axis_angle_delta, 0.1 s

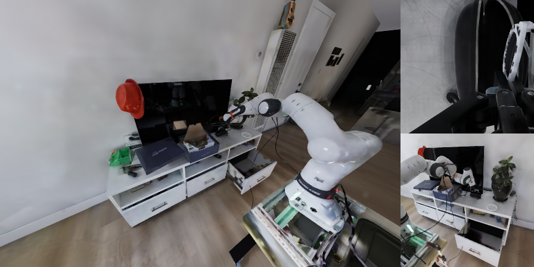R 832 -154 602, 40 1 -92, 91 -6 40, 6. Camera -24 638 1242, 73 -42 -54, -49 -87 2

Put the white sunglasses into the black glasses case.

position: 0.4 -0.4 -1.4; rotation: 0.27 -0.96 0.05 0.7; gripper: 0.0
